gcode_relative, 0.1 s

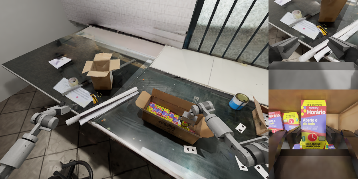R 637 -415 52, 28 -17 -94, -51 -86 1, 50. L 688 489 212, 73 1 -68, 1 -100 0, 74. Base. Camera 106 2 1007, 69 0 -73, 1 -100 0

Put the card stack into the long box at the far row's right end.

T1 G91 G1 X0.0 Y0.0 Z-1.5 A0.0 B0.0 C0.0 S39.5
